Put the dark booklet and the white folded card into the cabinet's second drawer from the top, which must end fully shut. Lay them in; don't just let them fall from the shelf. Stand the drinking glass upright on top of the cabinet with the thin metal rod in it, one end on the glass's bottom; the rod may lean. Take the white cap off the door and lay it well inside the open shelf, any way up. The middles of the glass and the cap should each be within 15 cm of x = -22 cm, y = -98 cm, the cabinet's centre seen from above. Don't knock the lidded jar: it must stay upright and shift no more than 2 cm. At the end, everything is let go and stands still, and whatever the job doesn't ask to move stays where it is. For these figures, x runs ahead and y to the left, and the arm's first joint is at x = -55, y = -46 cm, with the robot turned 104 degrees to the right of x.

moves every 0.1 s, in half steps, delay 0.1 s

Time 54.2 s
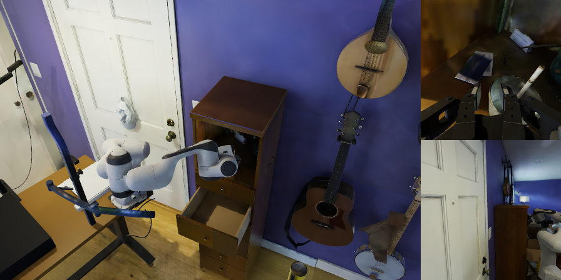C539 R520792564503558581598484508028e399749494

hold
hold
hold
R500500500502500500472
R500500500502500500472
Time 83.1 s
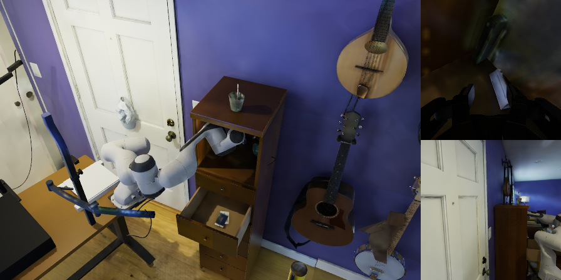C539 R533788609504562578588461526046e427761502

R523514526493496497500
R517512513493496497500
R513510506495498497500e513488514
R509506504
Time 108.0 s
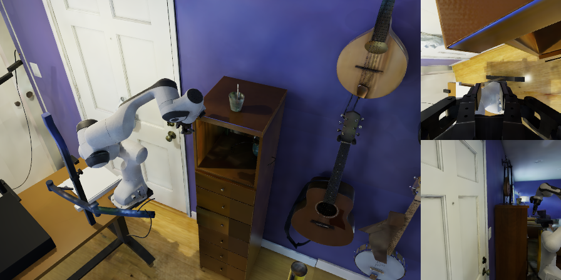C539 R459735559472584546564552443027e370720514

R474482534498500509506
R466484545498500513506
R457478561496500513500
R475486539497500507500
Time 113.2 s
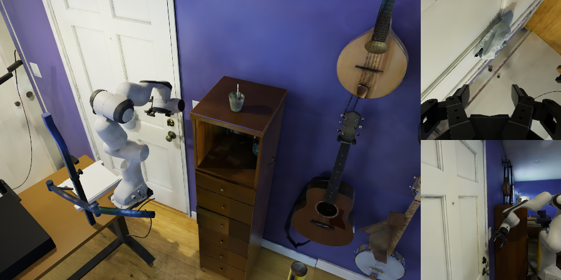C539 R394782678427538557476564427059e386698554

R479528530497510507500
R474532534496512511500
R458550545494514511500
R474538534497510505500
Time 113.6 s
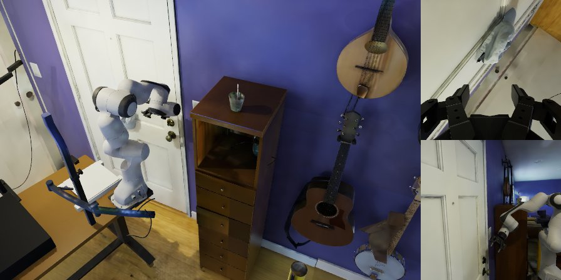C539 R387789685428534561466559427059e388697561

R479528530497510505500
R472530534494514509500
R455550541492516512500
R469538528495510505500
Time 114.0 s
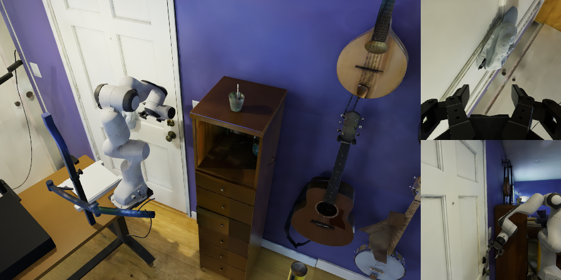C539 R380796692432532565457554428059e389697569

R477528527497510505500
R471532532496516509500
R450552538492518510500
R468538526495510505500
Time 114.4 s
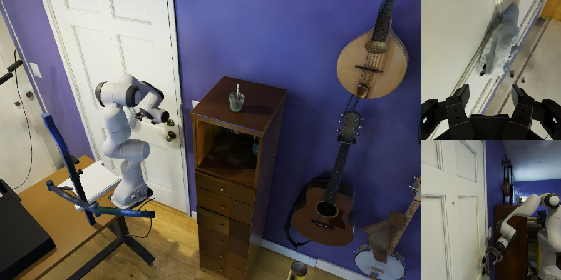C539 R373802698436530570447548430059e388697577

R478526525497510505500
R473532528494516509500
R453550529491516508500
R459542530493514505500
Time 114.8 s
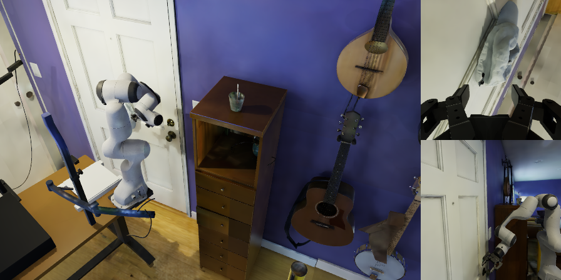C539 R365809704440530574438542433059e387698586

R478526525495514505500
R482524514496512503500
R482524512496508503500
R491516508
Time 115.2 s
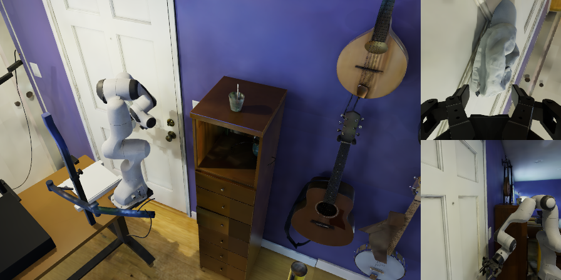C539 R359814708445530578432537437059e385700593

R495514507498504500500
R493514505498506500500
R489518506496506501500
R491516506
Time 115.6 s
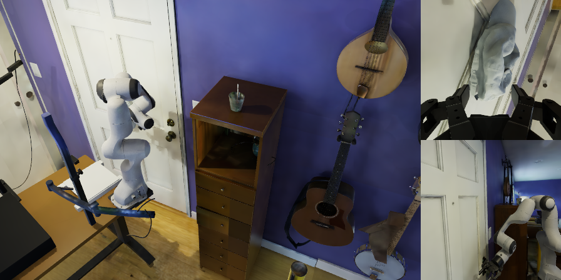C539 R357816710447530579429536439059e384701595

R493514505498504500500
R493514505498506500500
R494514503
R498510502
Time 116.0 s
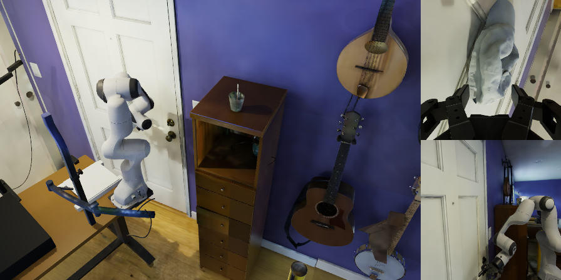C539 R355817711448530580427535441059e383701597

R504508499
R504508499
R504508499
R504508499
R502504500
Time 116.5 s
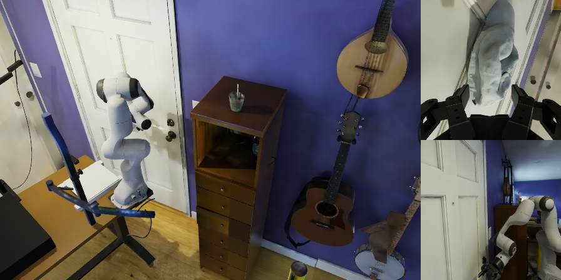C539 R355818711449530580427534441059e383702598

hold
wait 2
R488512521502502500500
R479520537506502499500
R478520533
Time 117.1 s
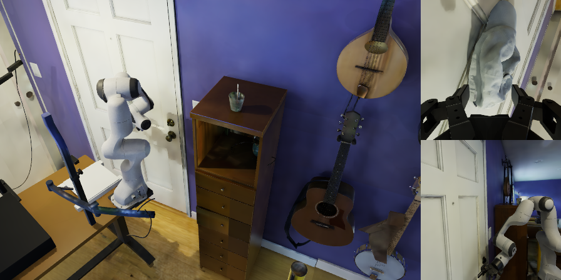C539 R354819713450530581427536442059e383702600

R486514525
R488504523502502500500
R486508521
R485512517
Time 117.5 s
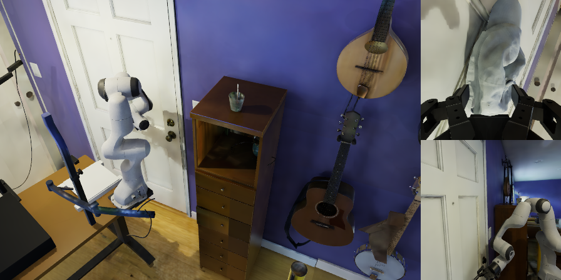C539 R350822719450528582426537443059e382705606

R493506516
R491502516
R491504508
R493504507
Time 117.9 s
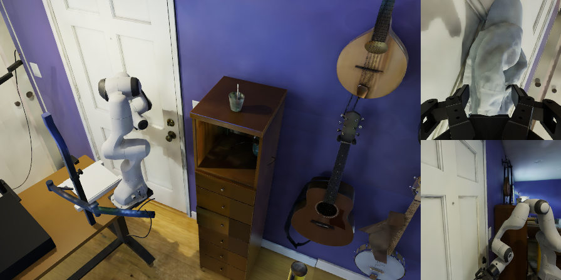C539 R348823722451528582426537443059e381707610

R496504509
R492506514
R490504514
R493502507
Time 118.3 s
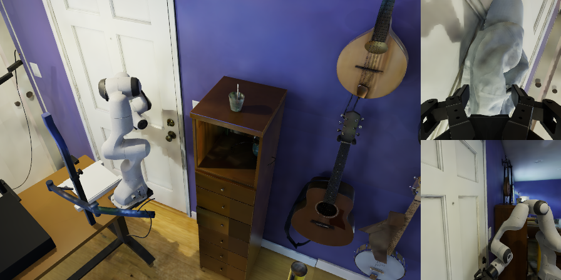C539 R347824724451528582426537443059e381708611

hold
hold
hold
hold
R500500500502500500460
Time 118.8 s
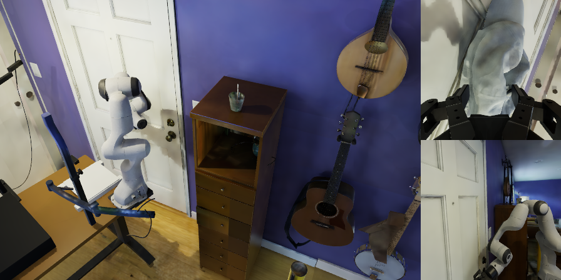C539 R347824725451528582426537443059e380708612

R500500500502500500460
R500500500500500500460
R502498502500500500460
R503498504500502500460
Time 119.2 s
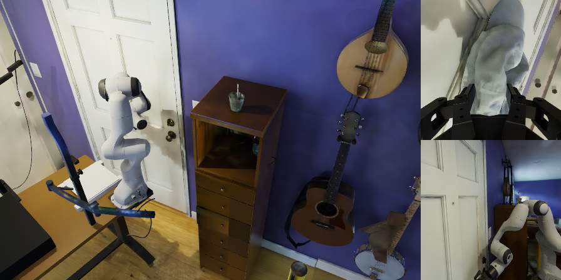C539 R346825724451528582427537443044e380708612

R503498504500502500460
R503498504500502500460
R505498503
R505498503
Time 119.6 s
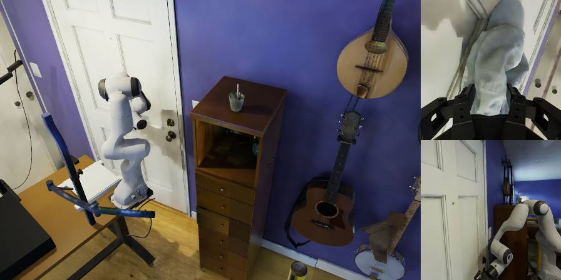C539 R346825724451528582426537443044e380708611

R505498503
R505498503
R505498503
R505498503
R505498503
R505498503
R505498503
R505498503
R503498504
R505498503
R501490496
R498480490
R492472481
R485472472
R486482468
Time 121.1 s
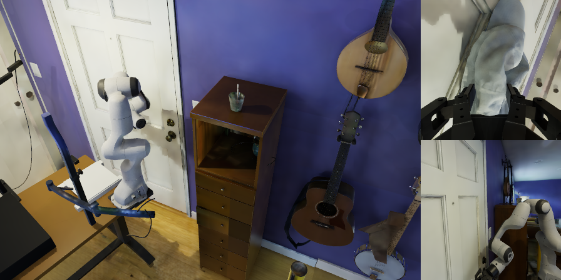C539 R346821722452528583426537444043e380706608

R493486473
R498490478
R496490480
R495492483
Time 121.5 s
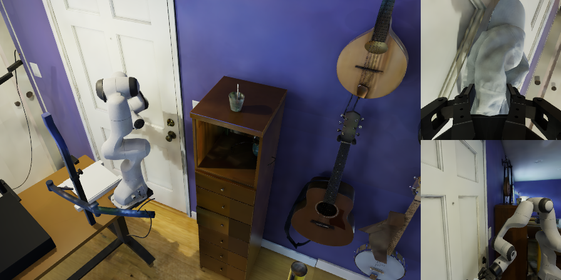C539 R345818717451528583426537444043e380704603

R495492483
R495492483
R495492485
R496494491
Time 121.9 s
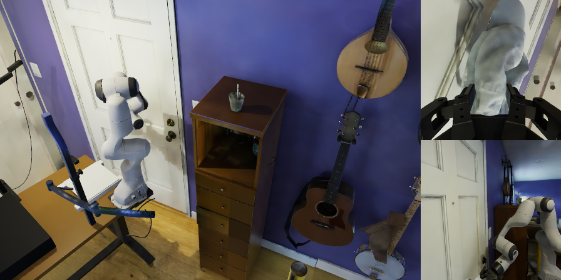C539 R344817715451528583426537444043e380703601

R497498494
R497500496
R497500496
hold
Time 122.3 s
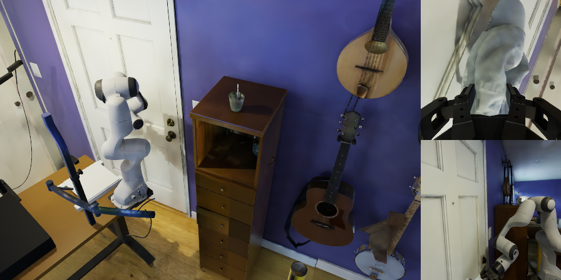C539 R344817715451528583426537444043e380702599

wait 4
R521478484497490505490
R545456467494480509490
R567436455490478512490
R560436454488480512490
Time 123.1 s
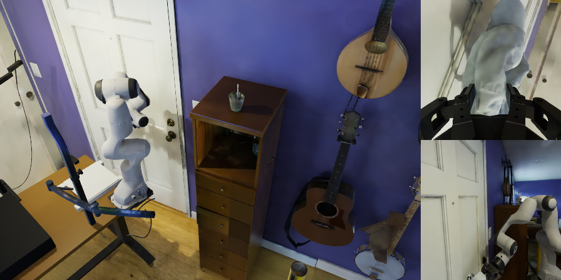C539 R350810710444528578429533437043e383700593

R550436452488482512490
R558428454486484513490
R562420452486488513490
R558418452486490513490
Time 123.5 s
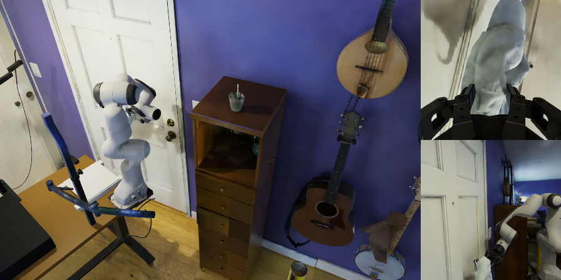C539 R362795701432528568435520427043e386697575

R556420453486492513490
R560424450484492513490
R562424450484496513490
R561422446484498511490
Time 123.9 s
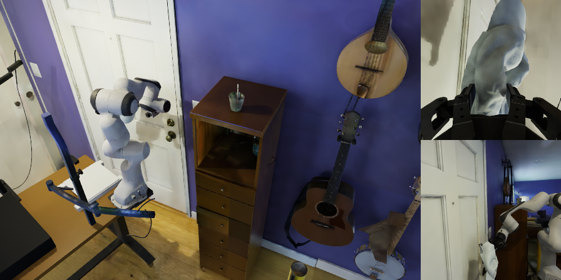C539 R374778691426527562437506423043e387698557

R556424442484498511490
R556426440484498511490
R558428442483500509490
R557428438483502509490
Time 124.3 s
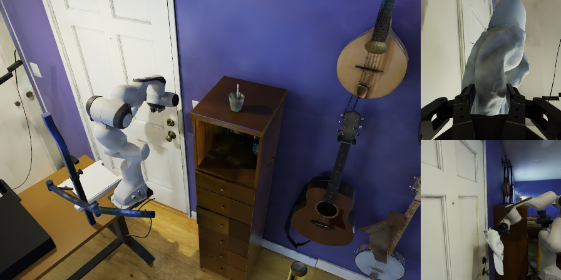C539 R388759678424527559437490423043e383702541

R552428433483502507490
R552432431485502507490
R552434429483504507490
R551436427483506507490
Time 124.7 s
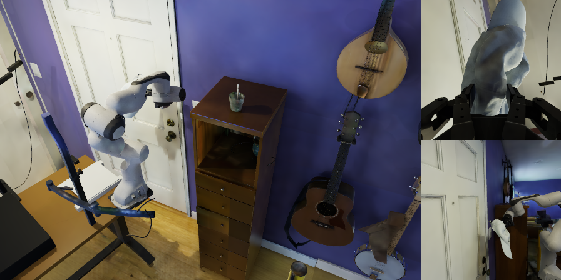C539 R397746666423528557437480425043e378706533

R550440421483506507490
R548440420483506507490
R547444418485506507490
R547446416485506507490
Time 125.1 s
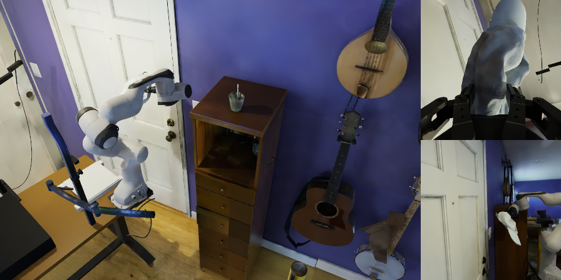C539 R407732649424530558435468431043e373710527

R541458425485506507490
R535468438487506507490
R529472448489506504490
R520484464492504502490
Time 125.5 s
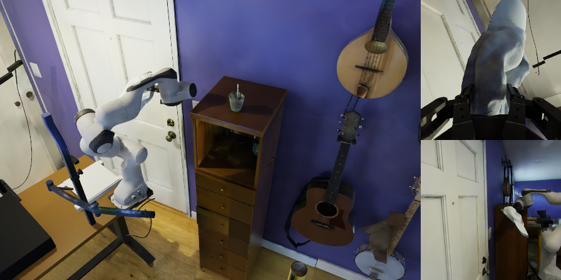C539 R414723635425531558434459437043e370712524

R521482459493504503490
R526482452491504506490
R535476436491506506490
R522484457492504502490
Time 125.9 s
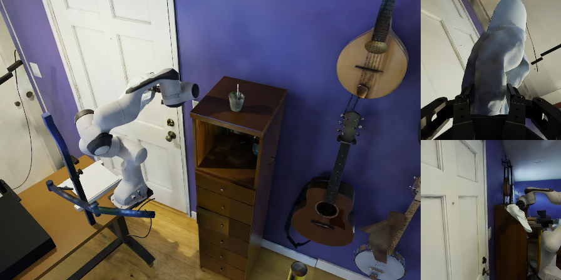C539 R419719625426531559434454441043e369712523

R519490462492504502490
R524488453491506504490
R534480432491508506490
R522488455493506503490
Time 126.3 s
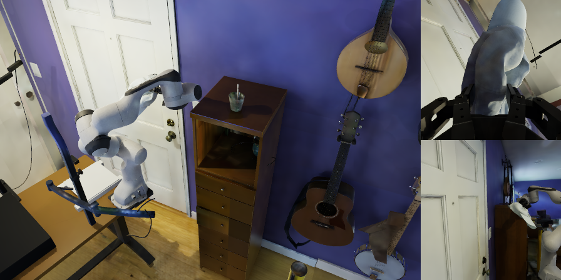C539 R423715615427532561433450445043e368713523

R519496462493506503490
R526496452491506504490
R533490429491508504490
R522492453493506503490
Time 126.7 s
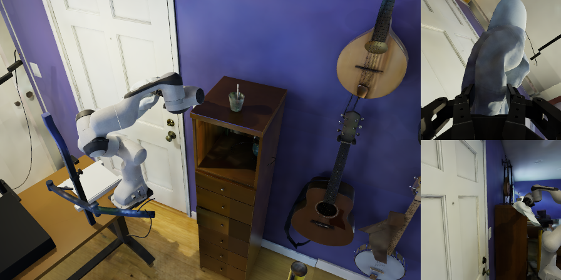C539 R427713604429532562432446451043e368713523

R519500460493506503490
R523504451491506504490
R529498427491508504490
R517496452494506503490
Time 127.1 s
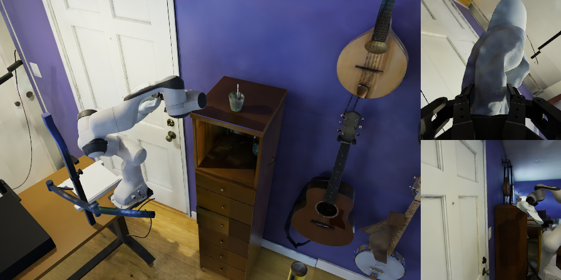C539 R431712593431533564432442456043e368713522

R517504460494506503490
R523510449491508504490
R528508425491510504490
R517502450494506501490
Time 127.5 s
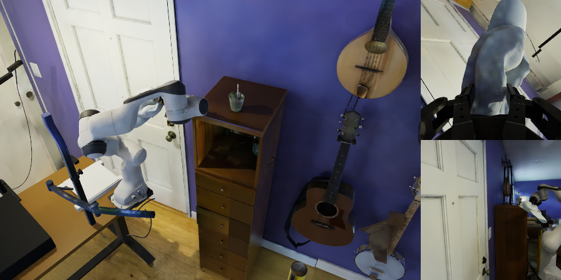C539 R435713582433534566431439462043e369714522

R517506460492506502490
R521514451491508504490
R527514428491512504490
R515508450494508503490
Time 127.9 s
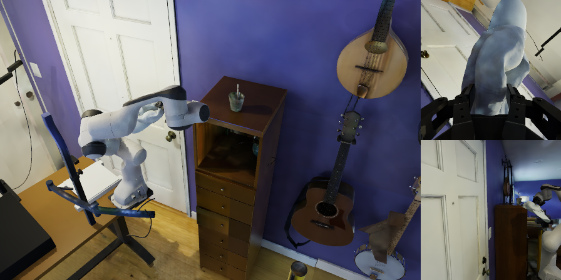C539 R438714571436536568430436468043e370714522

R517510460492506502490
R524516453491508504490
R529520429493512503490e517508484
R517512452496508503490e511510484
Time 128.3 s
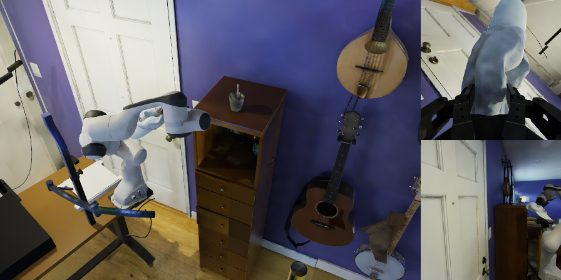C539 R442717561440537571430433475043e372714521

R519516460492508502490
R526524454490510502490
R534528434490514502490
R520518455494508503490
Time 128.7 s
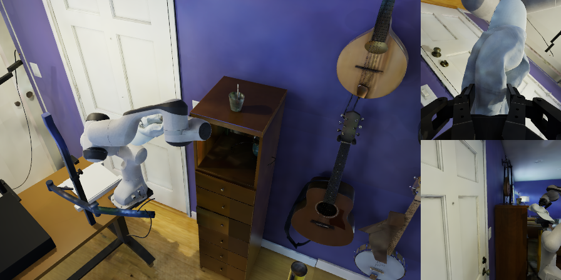C539 R446721551445539573429432483043e374716518

R524518465492508502490
R533526459490512500490
R542534441492516500490
R525522461494508501490
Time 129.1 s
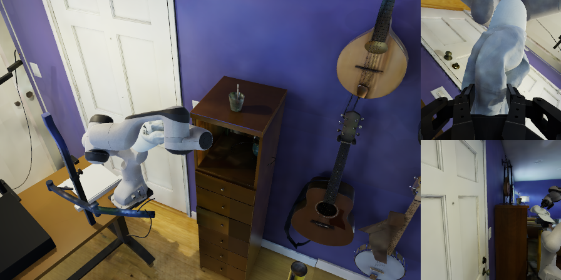C539 R452726541450542576428431491043e378717516

R529522470492508500490
R540528464490512500490
R549536448492516500490
R528524464494510501490
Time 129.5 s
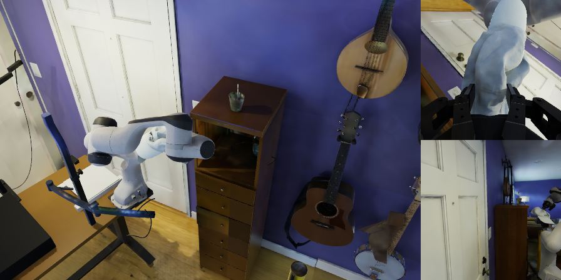C539 R459731534456545578428431499043e381718514

R534522473492510500490
R545528469490514500490
R555538459490516500490
R534524473494508499490
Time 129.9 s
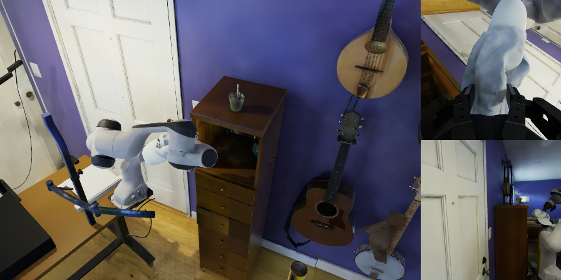C539 R467737527463549579428431509043e385720512

R536520477494510499490
R548526473490514500490
R563538468489516498490
R539524480494510499490
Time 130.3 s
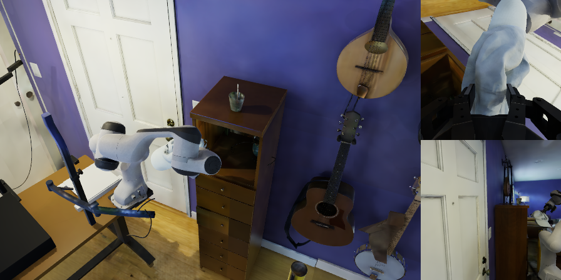C539 R476743522470552580428433518043e390722510

R539520480494510499490
R548526476492514500490
R563534478492516500490
R542524488494510501490
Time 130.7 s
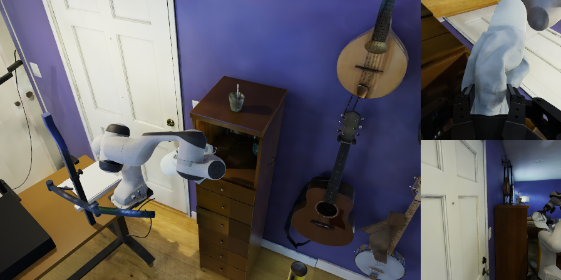C539 R486748518477556580429434526043e394724509

R530516488494508501490
R530512488494510501490
R533516492494508501490
R527514493496506501490
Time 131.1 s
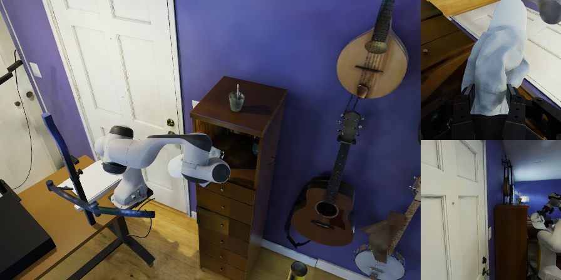C539 R493752517482558579431435532043e398726508

R521510492496506501490
R517508493496506501490
R515508493496506501490
R515506495496506501490
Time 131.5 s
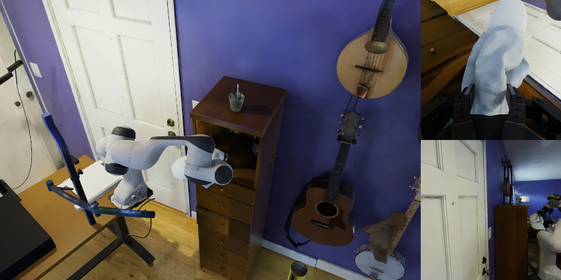C539 R496755516484559579432435534043e400727508

R515506493
R515506493
R511504494
R505502495
